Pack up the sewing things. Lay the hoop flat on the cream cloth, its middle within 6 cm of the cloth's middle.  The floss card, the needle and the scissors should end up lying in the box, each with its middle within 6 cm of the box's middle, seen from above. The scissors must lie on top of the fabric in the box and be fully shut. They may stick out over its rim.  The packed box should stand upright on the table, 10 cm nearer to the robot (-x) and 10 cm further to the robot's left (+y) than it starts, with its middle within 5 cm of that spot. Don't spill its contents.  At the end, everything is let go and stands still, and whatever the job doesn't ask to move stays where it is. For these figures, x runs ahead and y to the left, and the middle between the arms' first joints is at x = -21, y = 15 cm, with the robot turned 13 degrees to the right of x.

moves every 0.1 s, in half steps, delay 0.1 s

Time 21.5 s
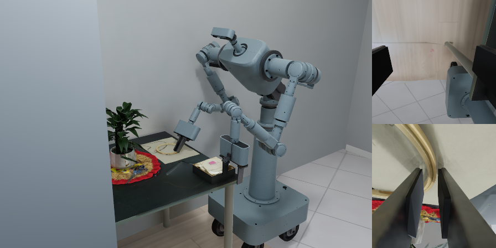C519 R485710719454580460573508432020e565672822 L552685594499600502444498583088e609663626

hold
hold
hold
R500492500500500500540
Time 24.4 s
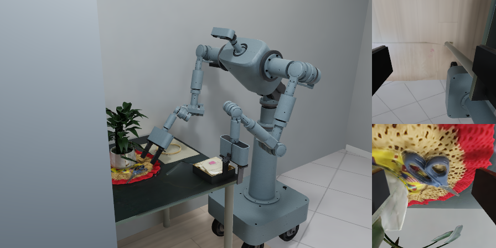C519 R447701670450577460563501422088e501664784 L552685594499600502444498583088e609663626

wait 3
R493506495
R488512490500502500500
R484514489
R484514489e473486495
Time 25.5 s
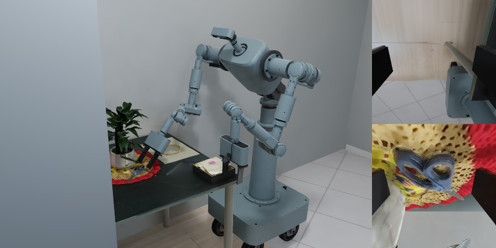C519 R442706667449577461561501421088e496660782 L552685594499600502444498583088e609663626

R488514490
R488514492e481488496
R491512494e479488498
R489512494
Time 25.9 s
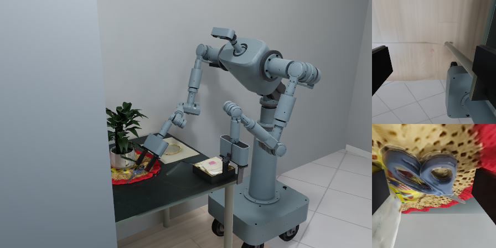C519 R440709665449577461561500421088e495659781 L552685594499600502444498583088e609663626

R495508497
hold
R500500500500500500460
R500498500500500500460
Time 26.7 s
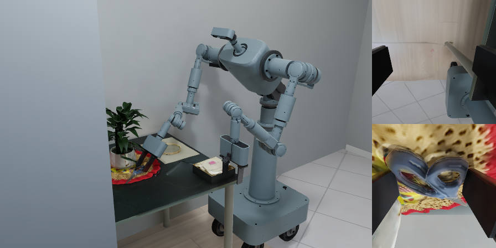C519 R439710664449577461561501421067e493658781 L552685594499600502444498583088e609663626

R505490503
R510480508
R514476507
R515478505
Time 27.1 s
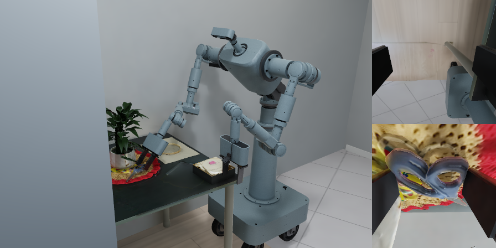C519 R440706664449577461561500421067e494659781 L552685594499600502444498583088e609663626

R519480502
R521482502
R522484500
R522484500
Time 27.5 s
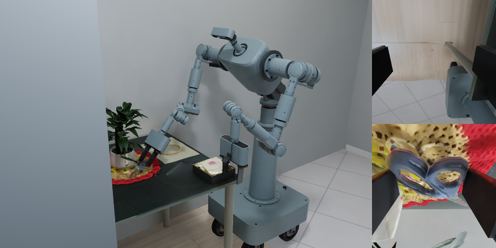C519 R444702665449577461561500421067e495659781 L552685594499600502444498583088e609663626

R522482498
R522482498
R518478498
R512476500
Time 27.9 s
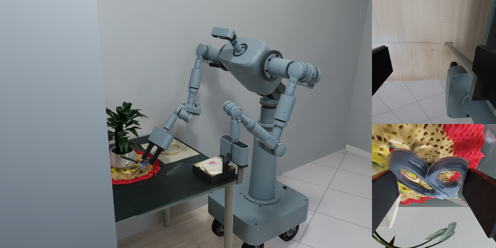C519 R448699665449577461561500421067e496660781 L552685594499600502444498583088e609663626

R506484499
R502496498
hold
hold
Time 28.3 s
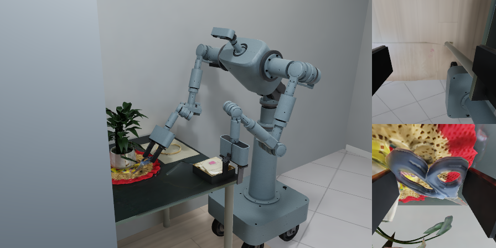C519 R450697665449577461561500421067e496659780 L552685594499600502444498583088e609663626

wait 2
R506500499500498500490e500500500
R521498492502488498490e495500503
R541498482505472497490e489498506
R562496473505460497490e484496509
R582492471505452495490e480496512
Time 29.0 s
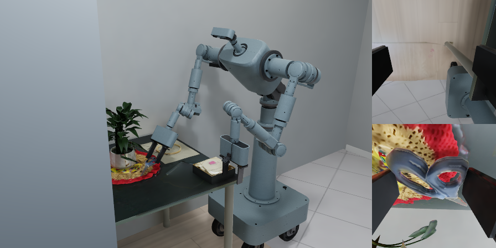C519 R459697662459579455574501433067e495659781 L552685594499600502444498583088e609663626

R599490474505442495490e478496514
R614484477502436498490e477494517
R624482486500434498490e475494517
R627478495498434498490e474492515
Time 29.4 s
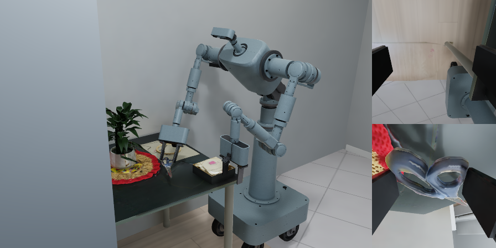C519 R483694657486581444597500475067e490658784 L552685594499600502444498583088e609663626

R627474503496436499490e474492515
R623476512494438499490e476492513
R609476517494446499490e480492512
R592478521494456499490e484494509
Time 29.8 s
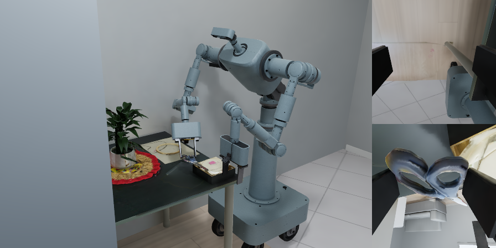C519 R509689659514579440598499520067e486657787 L552685594499600502444498583088e609663626

R569482517494466499490e487496507
R539490513496482501490e493498505
R513496506498494500490e498498500
hold
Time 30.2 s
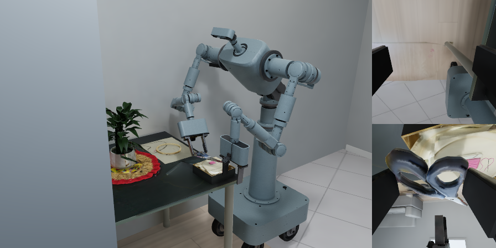C519 R519686661523577441593500536067e484656788 L552685594499600502444498583088e609663626

hold
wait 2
R500510500
R500522500
R500528502e550532504
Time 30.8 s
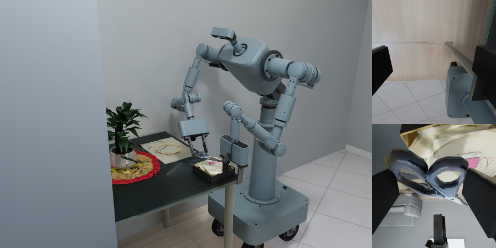C519 R519687661523577440593500536067e484657789 L552685594499600502444498583088e609663626

R500528502e564540504
R504526499
R502526502
R500522502e547524501
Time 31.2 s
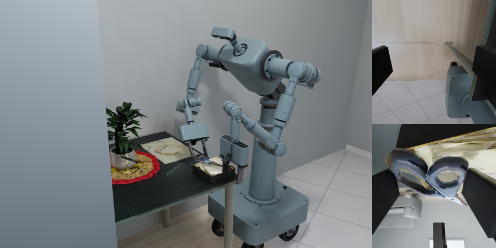C519 R519693662524577441593499536067e493662790 L552685594499600502444498583088e609663626

R500518500e556526497
R505510497
R504504499
R500500500500500500520
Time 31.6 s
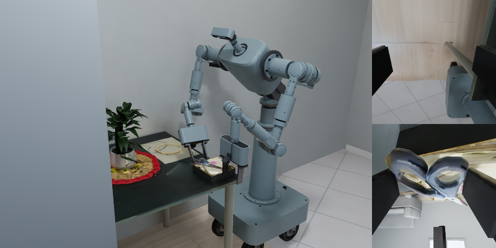C519 R519696661524577440593499536067e499665791 L552685594499600502444498583088e609663626

R500498500500500500520
R500500500500500500514
hold
hold
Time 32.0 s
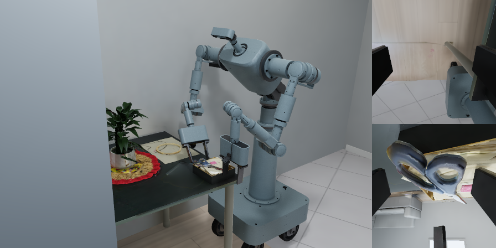C519 R519696661524577440593499536087e499665791 L552685594499600502444498583088e609663626

hold
R497490507
R494482513
R495480515e519508502
R493480516e525510501
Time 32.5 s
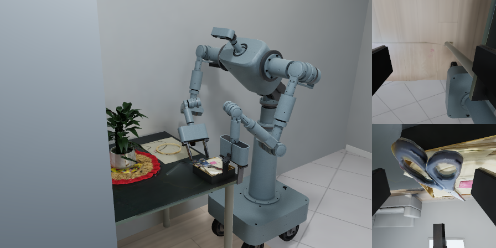C519 R518694663523577440593500536087e499665791 L552685594499600502444498583088e609663626

R497478515
R495480515
R494480513
R495480515e508504500
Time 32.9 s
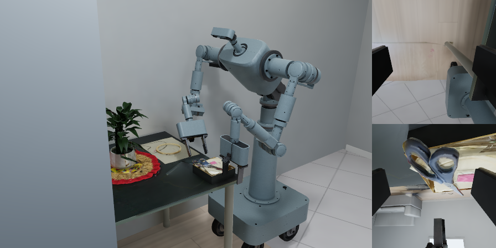C519 R517689666524576440593500537087e501666792 L552685594499600502444498583088e609663626

R496488509e512504500
hold
hold
hold
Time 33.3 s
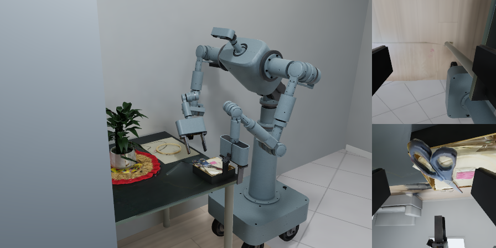C519 R516687667523576440593500536087e502667792 L552685594499600502444498583088e609663626

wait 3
L498502509e500500500
L490506533505500497500e496500501
L484512562513500493500e490498502
L481514587518500488500e486496501
L484516605519502484500e484496501
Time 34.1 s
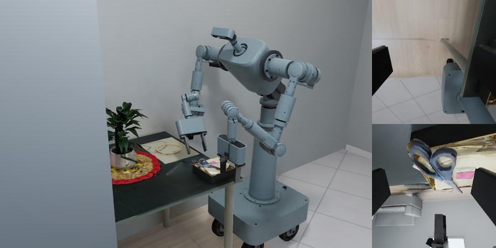C519 R516687667523576440593500536087e502667792 L550687605504599510443494582088e608663626

L492514616518502478500e484496503
L503512618515502475500e482496504
L514508609513502475500e485496505
L521506596509502476500e487498505
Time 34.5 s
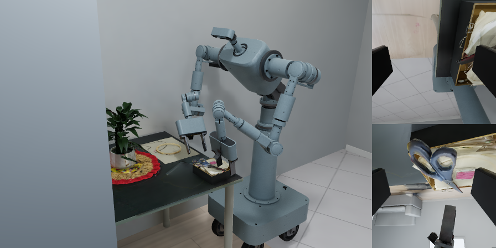C519 R516687667523576440593500536087e502667792 L550690627519596521442494581088e606662626

L524504579506502476500e487496505
L521502557504502481500e489498504
L513500534502502489500e492498502
L505500513e496498501
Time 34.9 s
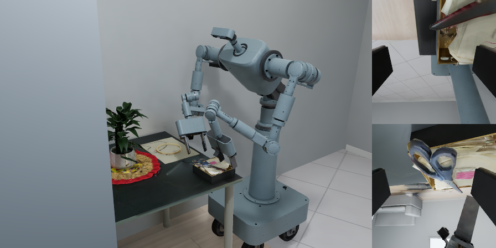C519 R516687667523576440593500536087e502667792 L554690641533591525442499582088e603661627

hold
hold
hold
hold
L502506502500500500460
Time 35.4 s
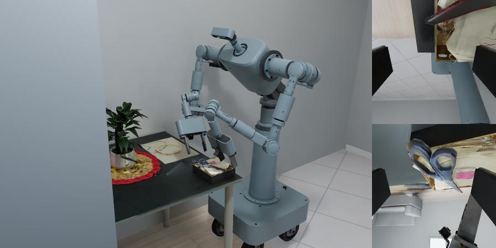C519 R516687667523576440593500536087e502667792 L554690643534591525443499582088e603662628

L505514505500500500460
L505516507500500498460
L505516507500500498462
L505516507500500500473e509512523
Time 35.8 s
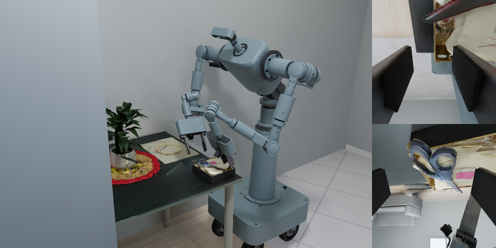C519 R516687667523576440593500536087e502667792 L555692644535591524443500582033e604662628

L507516507500500500490e509514525
L506516509
L505516507
L505516507
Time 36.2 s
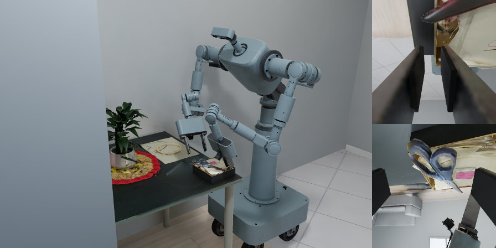C519 R516687667523576440593500536087e502667792 L557696645535591524442500582016e606664631

L507516507
L507518507e512510518
L507520507e512512520
L509520506
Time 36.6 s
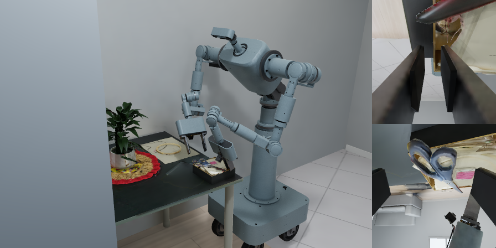C519 R516687667523576440593500536087e502667792 L558700646535591524442501582016e609666633

L509520506
L509520504
L509520504
L505512503
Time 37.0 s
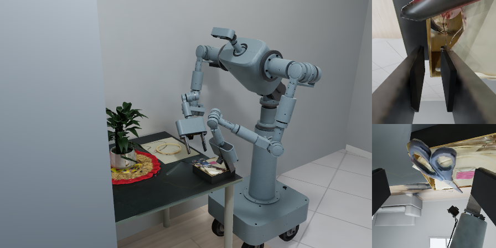C519 R516687667523576440593500536087e502667792 L559704648534591525442500582016e611667635

hold
L500500500500500500484
L500500500500500500484
hold
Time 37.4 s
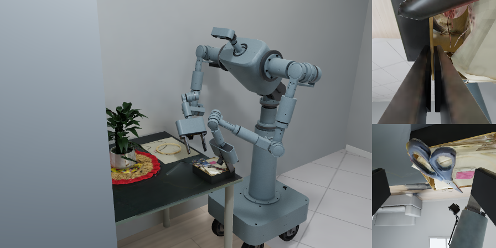C519 R516687667523576440593500536087e502667792 L559704648535591525442500582002e611668635

hold
hold
L509494496500504500499
L521490492500506500499
L524488489500506500499e513506506
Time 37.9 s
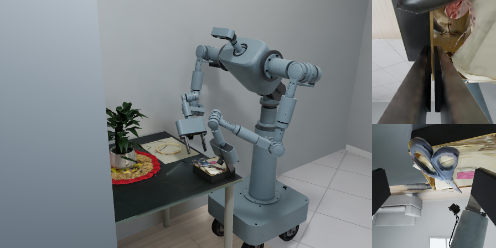C519 R516687667523576440593500536086e502667792 L561704647535591524444500583002e612668635

L515492493e508504509
L515498495500504500499
L522500489500508500499
L526500489500508500499
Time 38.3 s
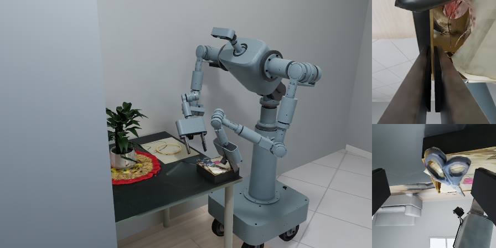C519 R516687667523576440593500536086e502667792 L565702646536591522448500585002e615668634

L528500488500508500499
L526500489500508500499
L522502489500506500499
L524502489500506500499
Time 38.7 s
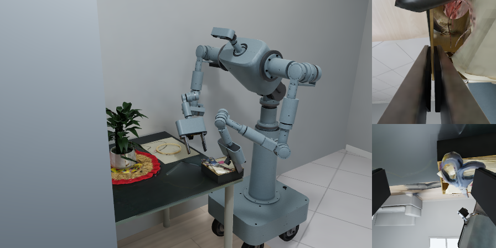C519 R516687667523576440593500536086e502667792 L570703643537591520452500588002e619669633

L526500489500508500499e521506502
L526500489500508500499e521506502
L527500491500508500499
L526500489500508500499
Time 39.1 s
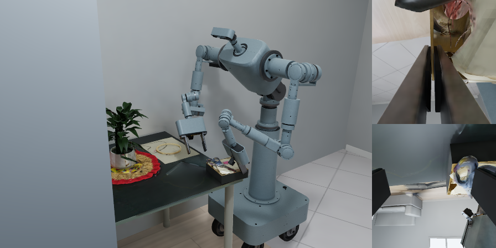C519 R516687667523576440593500536086e502667792 L576703641538591518457500590002e623670632

L522500489500508500499
L524504489500508500499
L524508489500506500499
L526508489500506500499
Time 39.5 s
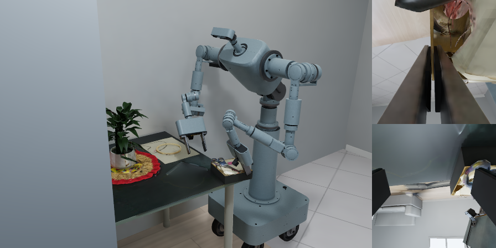C519 R516687667523576440593500536086e502667792 L581703638539591516463500593002e628670629

L519506492
L507504496
hold
L500500500500502500514
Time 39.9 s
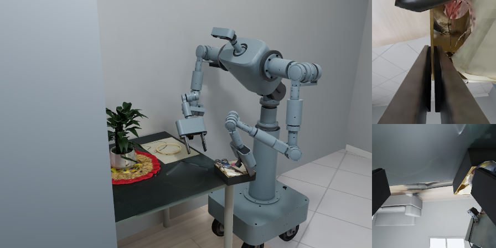C519 R516687667523576440593500536086e502667792 L583704637540591515464500593002e631670628

L500500500500502500512
L500500500500500500505
hold
hold
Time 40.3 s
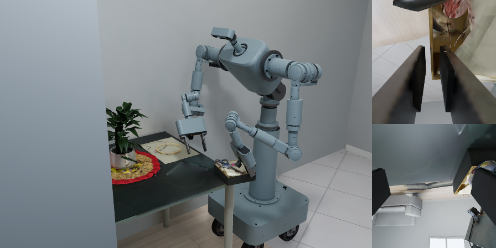C519 R516687667523576440593500536086e502667792 L584704638540591515465500594014e630670628

hold
L496490499
L491482498
L489478496
L489478496
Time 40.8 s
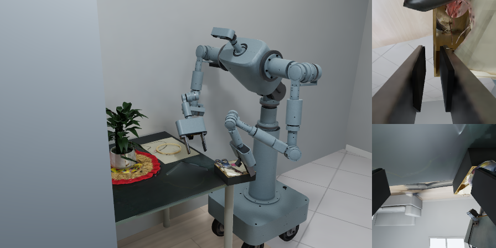C519 R516687667523576440593500536086e502667792 L583702637540590515466500594014e629670628

L489478496500500500536e476500513
L489478496500500500536e476500513
L487480498500500502520
L487480496
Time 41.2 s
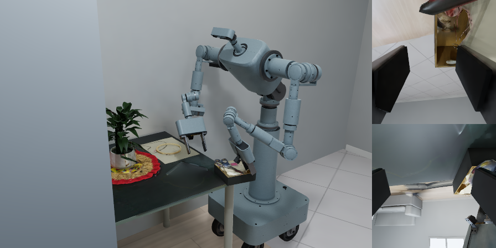C519 R516687667523576440593500536086e502667792 L581697636540590514465500594050e625669629

L489478496
L489478498
L494488499
L496496501
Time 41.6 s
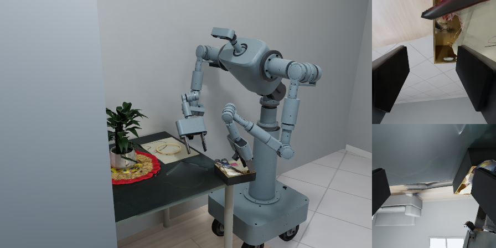C519 R516687667523576440593500536086e502667792 L579693635540591514466500594050e621669629

hold
hold
hold
hold
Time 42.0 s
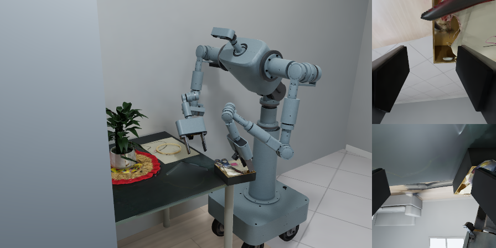C519 R516687667523576440593500536086e502667792 L579693635540591514466500594050e621668629

hold
hold
hold
hold
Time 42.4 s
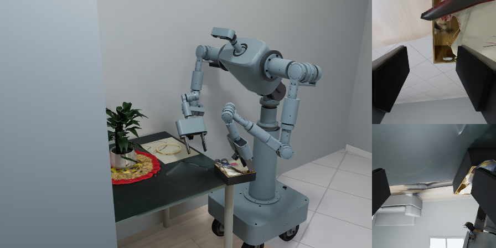C519 R516687667523576440593500536086e502667792 L579693635540591514466500594050e621668629

hold
hold
hold
hold
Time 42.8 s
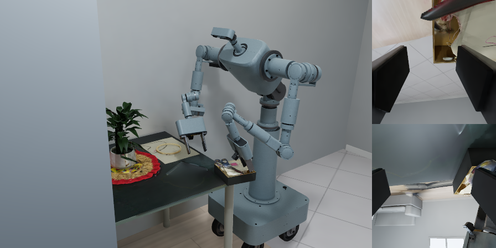C519 R516687667523576440593500536086e502667792 L579693635540591514466500594050e621668629

done
